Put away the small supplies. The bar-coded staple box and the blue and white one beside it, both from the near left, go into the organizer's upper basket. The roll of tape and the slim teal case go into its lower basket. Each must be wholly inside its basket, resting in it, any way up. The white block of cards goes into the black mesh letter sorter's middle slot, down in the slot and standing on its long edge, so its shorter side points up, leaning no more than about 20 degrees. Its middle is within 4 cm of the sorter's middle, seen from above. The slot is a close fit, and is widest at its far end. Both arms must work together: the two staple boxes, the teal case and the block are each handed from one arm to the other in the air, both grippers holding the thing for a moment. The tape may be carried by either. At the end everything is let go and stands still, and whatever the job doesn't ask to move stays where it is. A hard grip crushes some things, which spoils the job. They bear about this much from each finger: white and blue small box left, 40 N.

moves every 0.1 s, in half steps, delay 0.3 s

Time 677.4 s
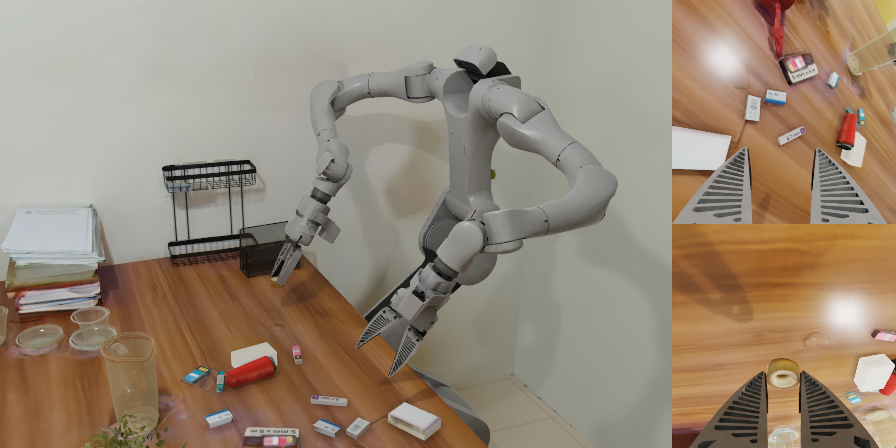C520 R454709705451585480527493404042e499611803 L520708584453588504424457549079e633607611

R404494612499548504500 L457472467491502484494
R404494614497548503500 L455470471490502486494
R404494614496548505500 L457476478492502487494
R407498615498548506500 L467486486493500489494e438476490
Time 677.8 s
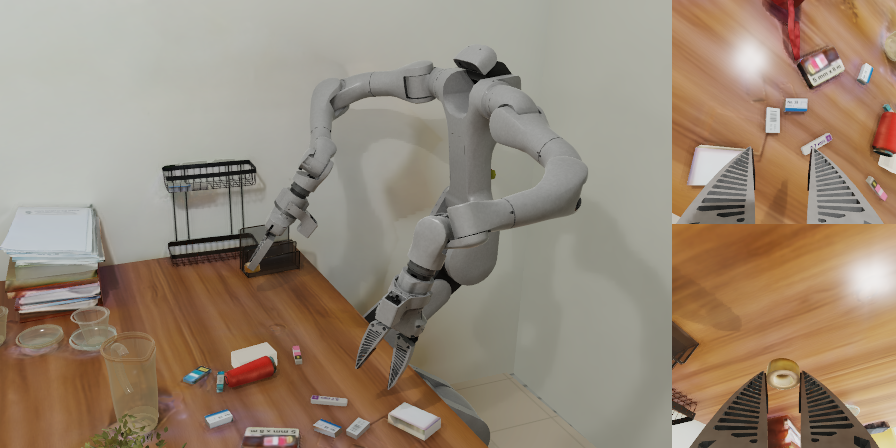C520 R434707727444583496495492400042e501610809 L519709575470595497420476555069e615602605

R410500614499546504500 L470482483495500492494
R412506615496542505500 L472480473492498493494
R412510613495540507500 L472484477493498491494
R417520617495536507500 L470504478493500489494
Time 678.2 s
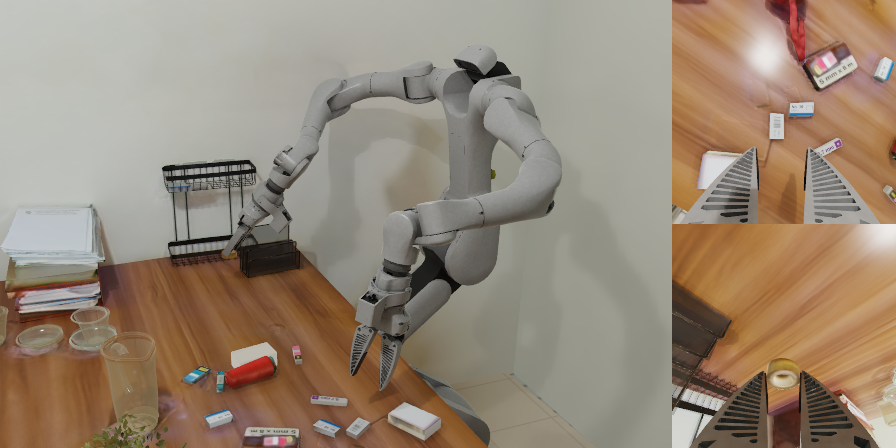C520 R415706749443581513463489408042e502611811 L516709573482598494418489556058e602601604

R422526616497534508500 L461514471493500491495
R428534617497530508500 L469534485496500494500
R430538613495528507500 L483550500
R443536599496524505500 L492544504e475500506
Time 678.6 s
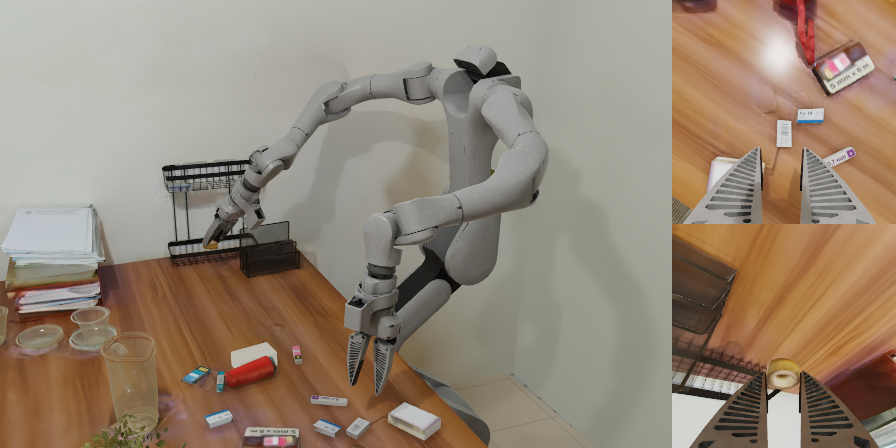C520 R398709773444579526442485420042e502614809 L513713568491599489417499556049e591598604

R454532581497518503500 L499534504e480494503
R470522549497510501500 L486504493
R481514529499506502500 L492502493
R493508508 L497502497
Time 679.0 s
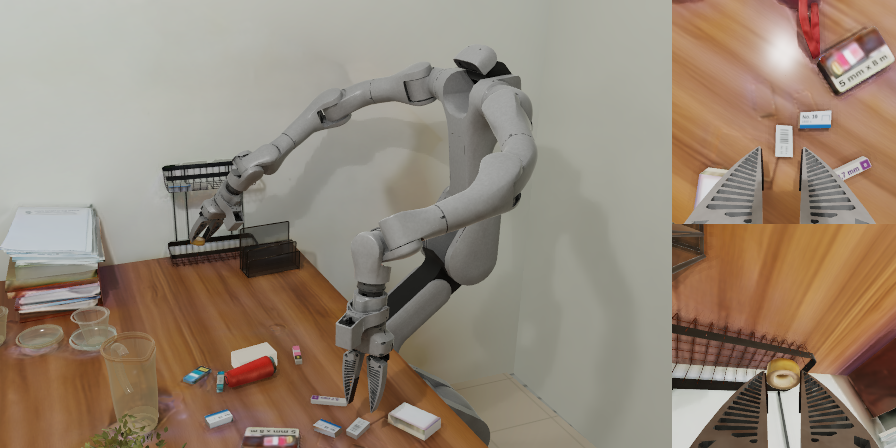C520 R385715793446577533430479432042e502619805 L512722568493599489418501557048e584600605

R498506499
R500502494
R500502494
R500502494
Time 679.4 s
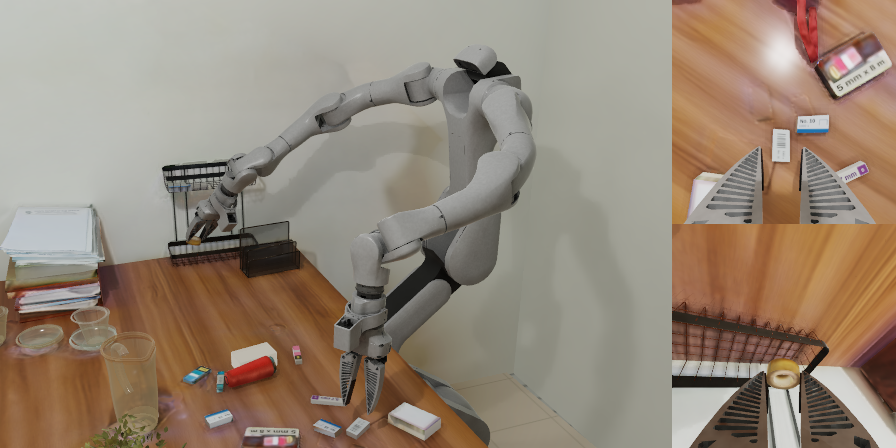C520 R383717798446577535428479434042e502621802 L511722568492599489418500557048e583599605

R499502496
hold
hold
hold
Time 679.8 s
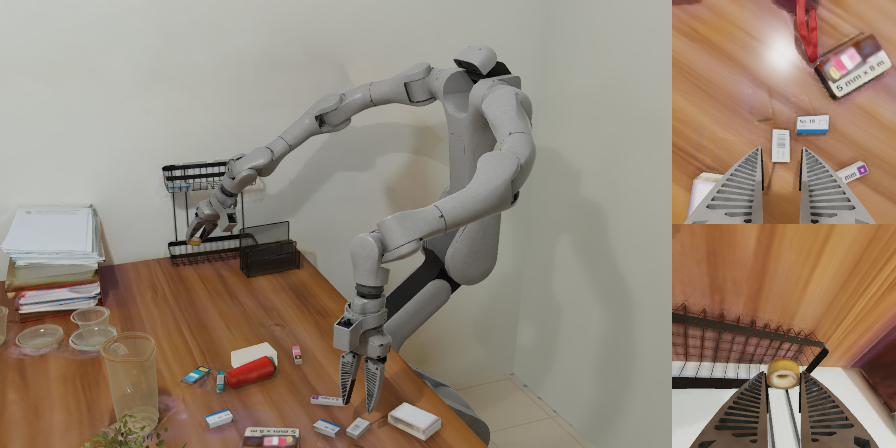C520 R383717797446577534428479434042e502621802 L511722568492599489418500557048e583599605

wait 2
R499508504 L500508500
R497516508 L500516500
R497532514 L502530501
R495542519 L504540501500502500500
R497546520 L504544501
R498544518501502498500 L502542501
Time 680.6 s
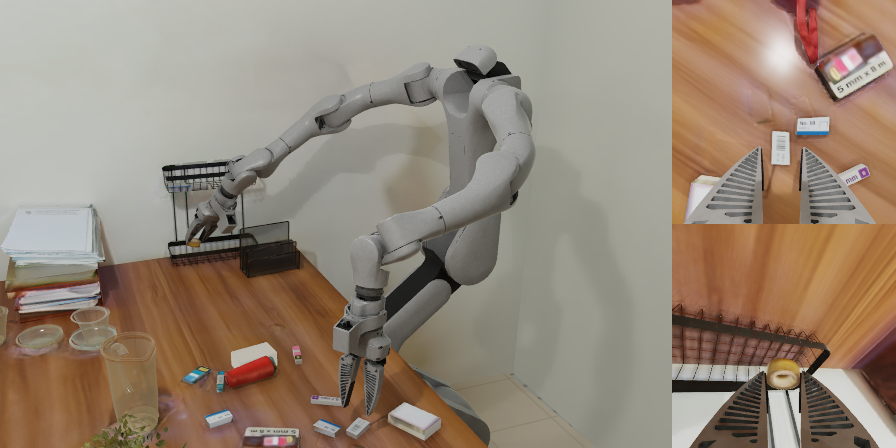C520 R382720799446577534428478434042e503623799 L511725567492599488417500557048e581600606

R500534513 L501532503
R502524505 L501522504
R501514503 L501514503500502500495
R499508502 L502510501500500500495
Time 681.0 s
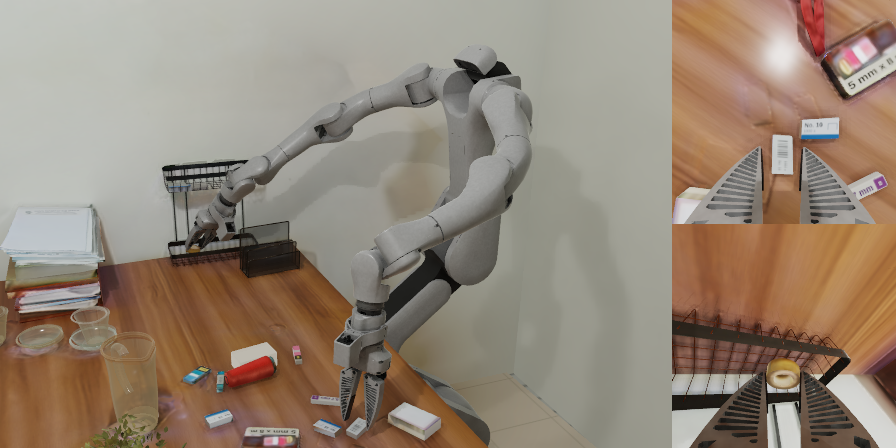C520 R381727803446577535427479435042e504627793 L511732567492599488418500557048e579603607

R500504500500500500514 L502506501501500498494e489496502
R501502498500500500513 L502504501501500498494e489494502
R500500500500500500508 L490494503501500503494
L494496504501500503494
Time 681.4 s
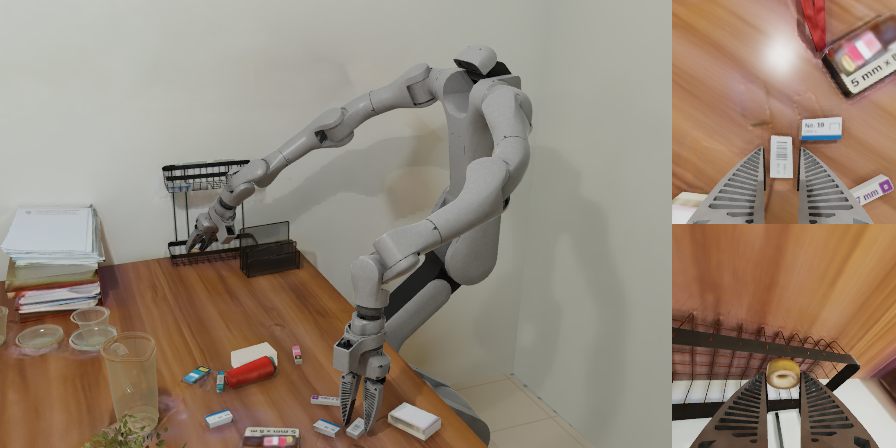C520 R381729803446577535427479435046e505629789 L512735566493599488418501558042e577603608

L499500504502500501494
L501502503500500500494
L501500503500500500494
L502500501500500500494
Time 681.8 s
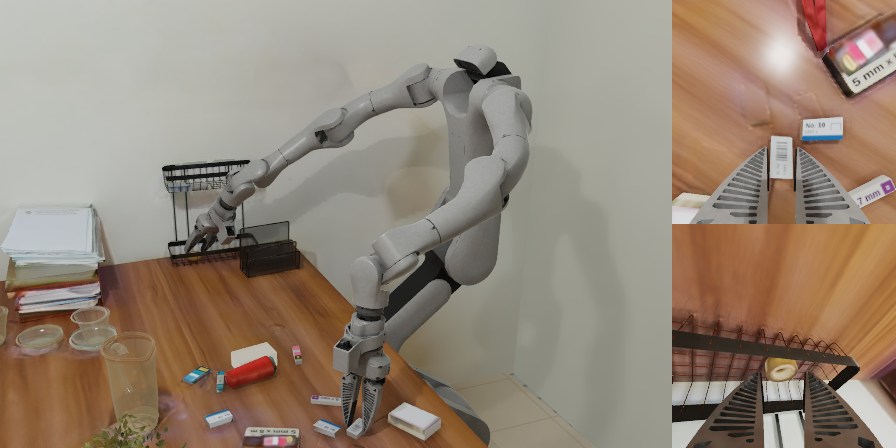C520 R381730803446577534427479435054e505630788 L511734566492599488418500557031e577603608

L503500499500500500494
L503500499500500500494
L500500500500500500494
L499502502500500500495
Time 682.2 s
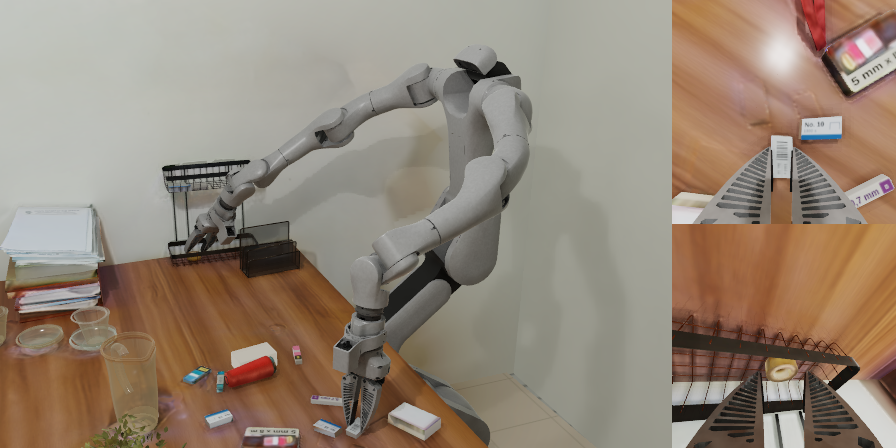C520 R381730803446577534427479435054e505630788 L511734567492599488418500558022e577603608

L499502502500500500495
L499500502500500500507
hold
hold
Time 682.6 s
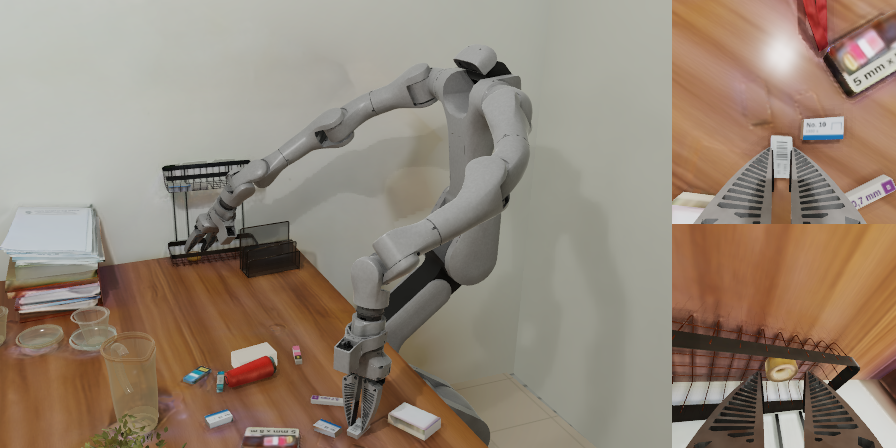C520 R381730803446577534427479435054e505630788 L511734567492599488418500557021e577603608

hold
hold
R501498498 L501498498
R501496498 L500496500
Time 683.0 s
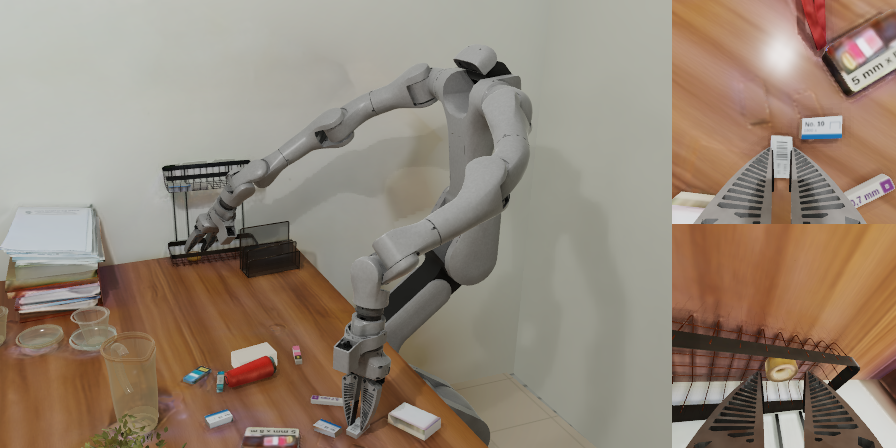C520 R381730803446577534428479434054e505629789 L511734567492599488418500558021e577603608

R501486498 L500488500
R501478496 L498482499
R502464490 L498470499
R502452488 L498458499
R510438467496498499500 L497440501
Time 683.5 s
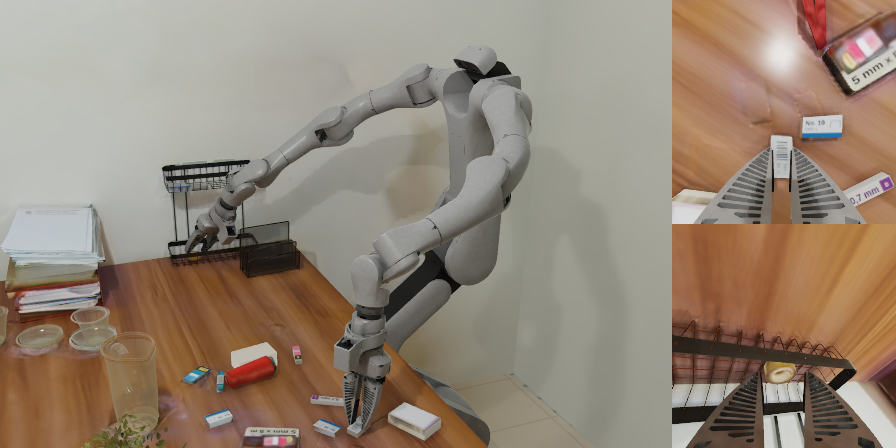C520 R382729801447578534427479435054e504627792 L511733567492599488418500557021e578602607

R520430450489496496500 L499426504502502501500
R533428425480496491518 L488416532511506510500
R544430407471496485518 L479412558519508519500
R554434398466496481511 L478428585525512526500
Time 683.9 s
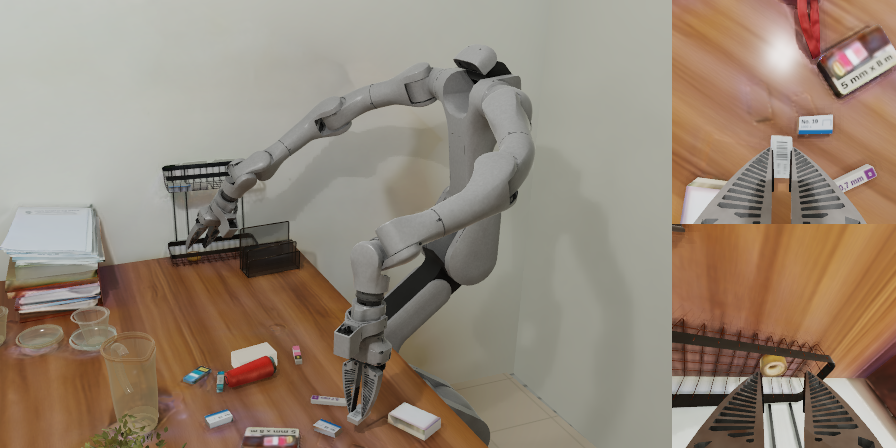C520 R385719793448580530428478434054e503621801 L511722568492599489418500557021e584598605

R564440400463494480500 L476448602530514530500
R574442406459494479500 L478460609532516531500
R582444415455494477500e525486556 L477464611533516531500
R589446424451494478500e535492562 L476466615534516529500
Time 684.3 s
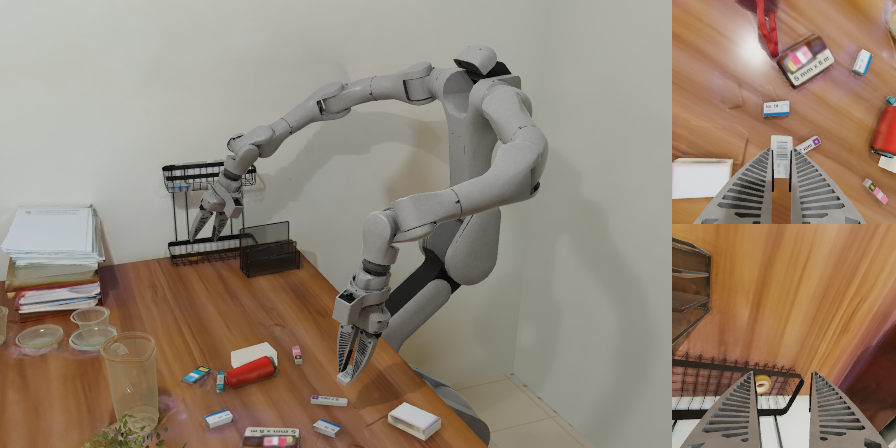C520 R396707772459591508426472438071e503613812 L504707585474596507425475561021e594592603

R606464436451494476500 L476468613532516529500
R608462441449494475500 L473466616533516531500
R605456438449494477500 L475468616533516531500
R605456440449496477500 L475470616533516531500
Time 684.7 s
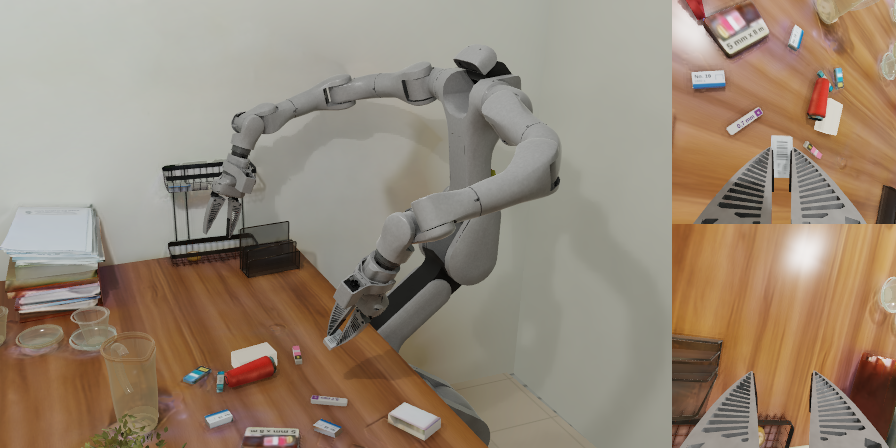C520 R414696753474593474423464447071e508609822 L497699608455583533441445559021e602591602

R605458438449496477500 L472468618533514531500e502546505
R601458437449494475500 L471466617533514531500e497558508
R603460433450492473500 L484486626537516528500
R595464426451490470500e515544495 L479480624537516528500
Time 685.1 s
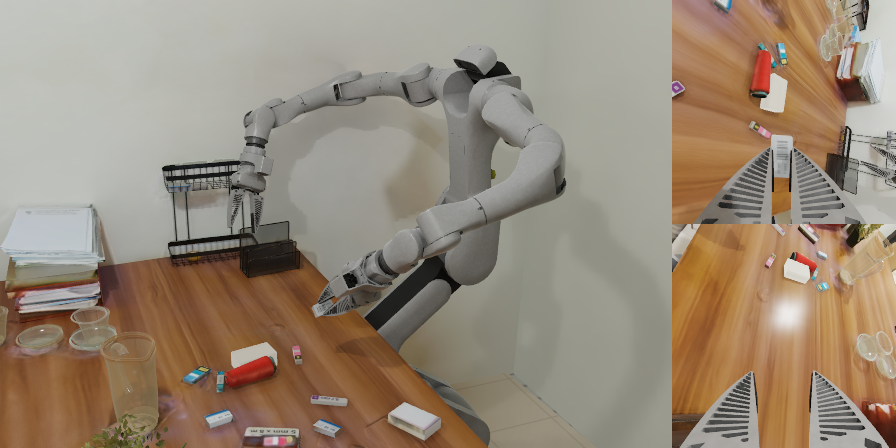C520 R435685739490579439418459460071e516609832 L488689630442560555464420548021e603596603

R592470423455486467500e502560475 L467464620535516532500
R593488414459482462500 L465462619535516532500
R582488408461478460500 L465462621535514532500
R567480403463476461500 L464462619535514532500e442588543
